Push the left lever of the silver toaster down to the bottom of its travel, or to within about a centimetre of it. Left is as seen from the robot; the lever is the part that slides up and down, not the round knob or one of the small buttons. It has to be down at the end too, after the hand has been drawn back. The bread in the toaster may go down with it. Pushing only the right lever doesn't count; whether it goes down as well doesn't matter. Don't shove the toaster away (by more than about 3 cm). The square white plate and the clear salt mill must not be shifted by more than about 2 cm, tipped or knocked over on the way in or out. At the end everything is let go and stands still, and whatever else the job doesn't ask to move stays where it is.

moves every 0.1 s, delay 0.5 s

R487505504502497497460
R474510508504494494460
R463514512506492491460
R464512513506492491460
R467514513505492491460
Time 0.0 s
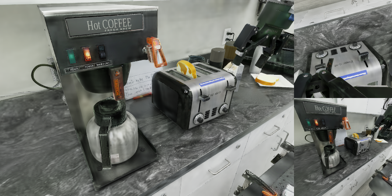C530 R572546369476597508407479469089e671479277

R472515513504494492460
R477514513504495493460
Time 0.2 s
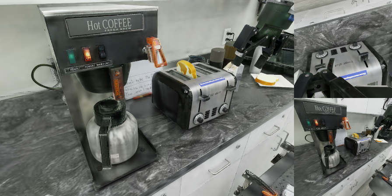C530 R571547369476597508407480469081e670478277

R480512512504496494462
R484509511503497496472
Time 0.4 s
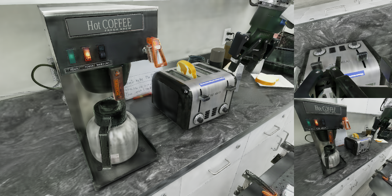C530 R567549370479597511408484465062e667475280

R486507510503498496481
R488505510503498497491
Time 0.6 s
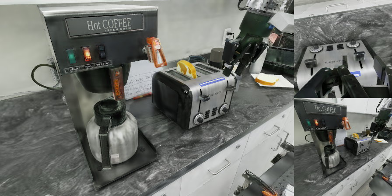C530 R563551371483598512409489460043e663472283

R489504510504499497500
R489504509504499497500
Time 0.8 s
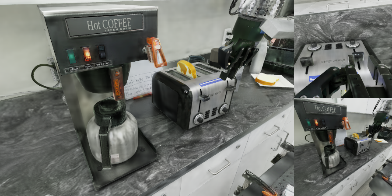C530 R560554372486598513410492457024e659469286

R489504509503499497500
R491502508503500498500
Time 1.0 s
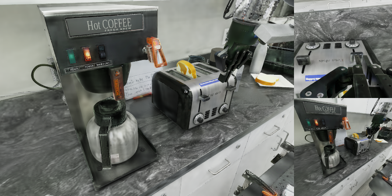C530 R558556372487598513411494455005e657468289

R492499508
R494498507
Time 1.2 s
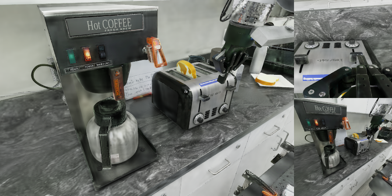C530 R557558373488598514411496454000e656467290

R495496507
R496496506
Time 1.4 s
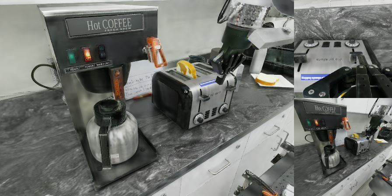C530 R556559373490598515412498453000e654466291

R496496506
R496497505
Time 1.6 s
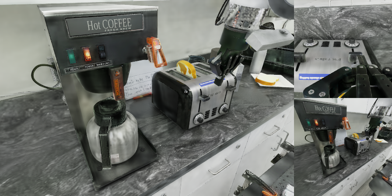C530 R556560374490598515412499452000e653466292

R497499503
R498500502
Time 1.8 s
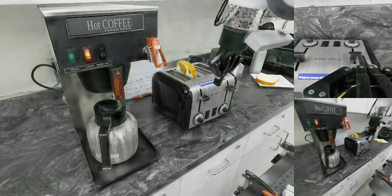C530 R555560374490598515412499452000e653466292

hold
hold
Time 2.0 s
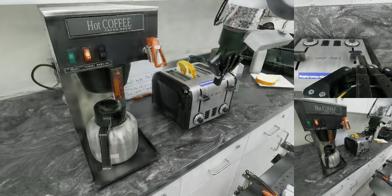C530 R555559374491598516412499452000e653466292

hold
hold
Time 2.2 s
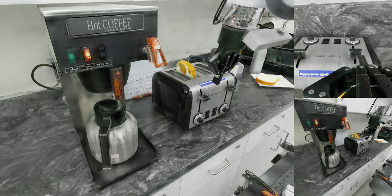C530 R554559375491598517412500453000e652465292

hold
hold
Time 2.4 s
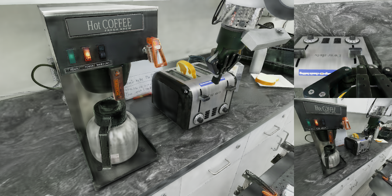C530 R554559375491598517412500453000e652465292

R496512506
R490524513
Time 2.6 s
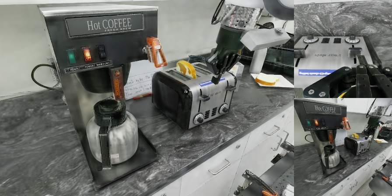C530 R554559375491598517412500453000e651465293

R491526513
R492537512
R494543509
R496536506
R499537502
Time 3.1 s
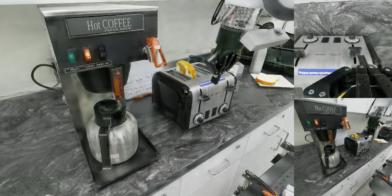C530 R553559376491598518412500453000e650465293

R501536501
R503537500
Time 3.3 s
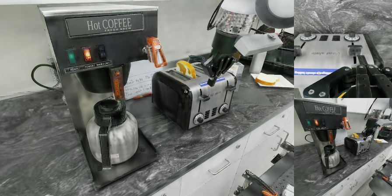C530 R551564379491598518412500453000e647463297

R504538499
R505538499
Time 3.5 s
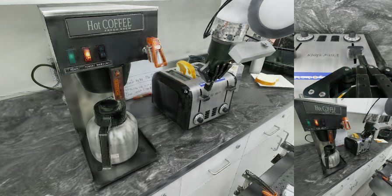C530 R550569380491598517412500453000e644462300

R505535499
R505528499
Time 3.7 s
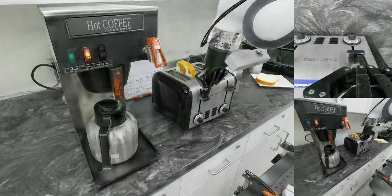C530 R550574381491598517412500453000e641462303

R505524499
R506524498
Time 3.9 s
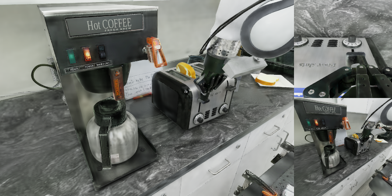C530 R549578381491598517412500453000e639461306

R507526496
R508526496497500498500
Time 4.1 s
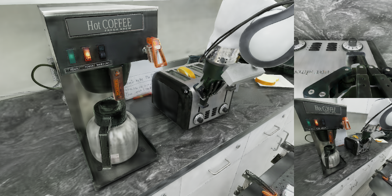C530 R549583381491598517412500453000e637461308

R509525495497500498500
R509516495497500498500
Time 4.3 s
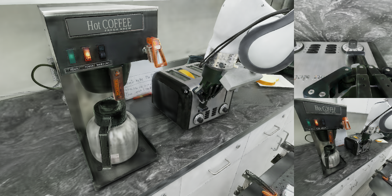C530 R549585381490598518412500453000e636461310

R509506495
R507501497
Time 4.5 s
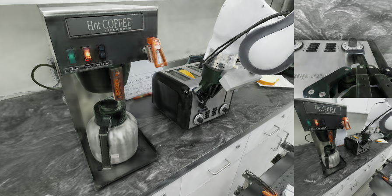C530 R548586382490598519412500453000e635461310

R506498498
R506497498
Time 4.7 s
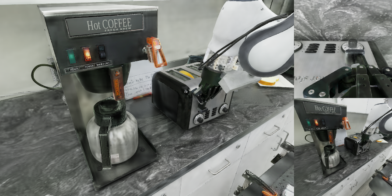C530 R548588382490598519412500453000e634461312

R506497498
R506497498
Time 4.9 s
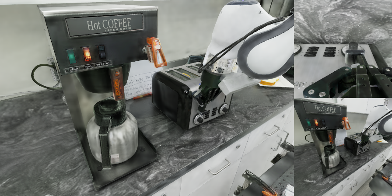C530 R549589381491598517412500453000e634461313

R506497498
R506498498
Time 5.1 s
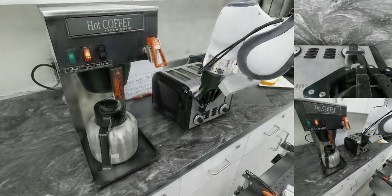C530 R549590381491598517412500453000e633461313

R505498498
R504499498
R503500498
R502501498
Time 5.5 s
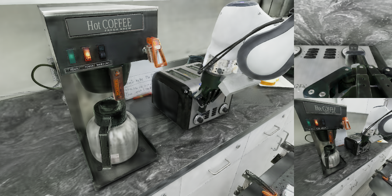C530 R549590381491598517412500453000e633461313

hold
hold
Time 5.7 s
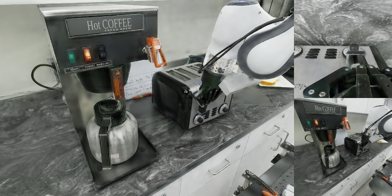C530 R550589381491598517412500453000e634461313

hold
hold
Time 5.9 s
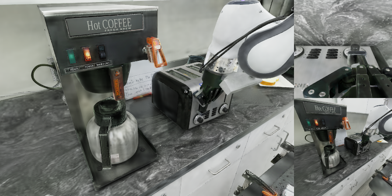C530 R550589381492598517412500453000e634461312

hold
hold
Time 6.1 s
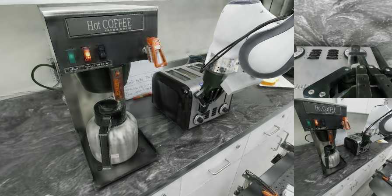C530 R551589380492598517412500453000e635461312

hold
hold
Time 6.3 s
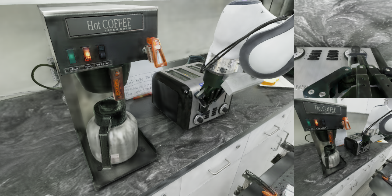C530 R551589380492598516412500453000e635461311

hold
R500480500
R501461499
R504443495501500500540
R507431491501500500540
R511429484501500500540
R514431478501500500540
R512452483501500500540
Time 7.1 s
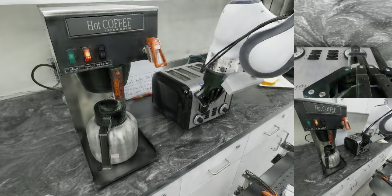C530 R551588380491598516412500453000e636461310

R509473490501500500540
R506490497500501499540
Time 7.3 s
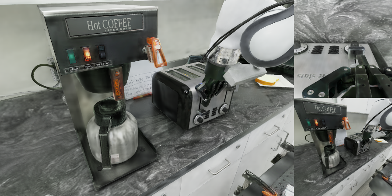C530 R551580380491598516412500453007e640461306

R504500501499501498540
R503504502499501498531
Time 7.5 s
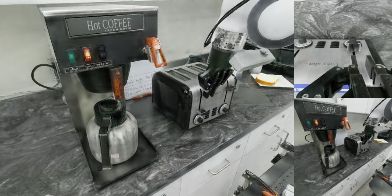C530 R552570378491598516412499453025e646463299

R502504502499501499523
R501503502499501499514
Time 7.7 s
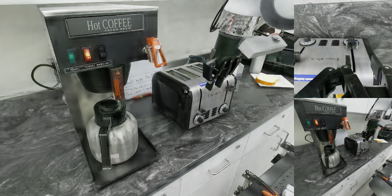C530 R553562374490598517412499453043e651465294

R500502502500500499505
R500501502
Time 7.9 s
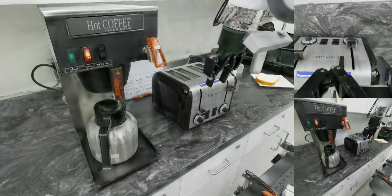C530 R554560374490598517412499452061e653466291

R500500502
R499499503
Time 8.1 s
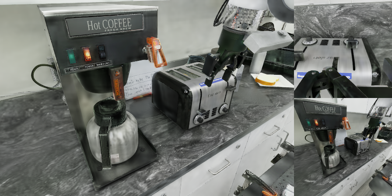C530 R554560374490598517412499453079e653466291

R499499502
R499499502
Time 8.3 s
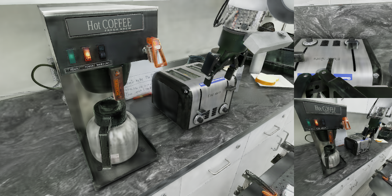C530 R555560374490598517412499453089e653466292

R499499502
R499499502
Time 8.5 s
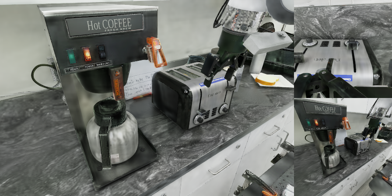C530 R555561374491598516412499453089e652465292

R499499502
R499499501
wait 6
